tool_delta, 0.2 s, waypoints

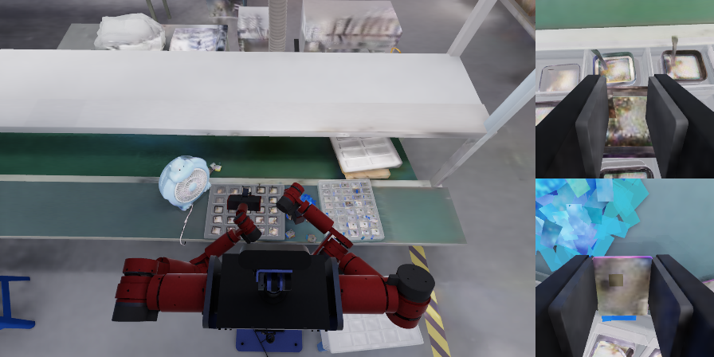R 121 1276 502, 0 100 0, 35 0 -94, 28. L -103 1244 590, 3 71 70, 100 1 -5, 22. Camera 1324, 0 88 48, 100 0 0

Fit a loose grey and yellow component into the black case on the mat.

R511507494500500490493 L494519494493500507507
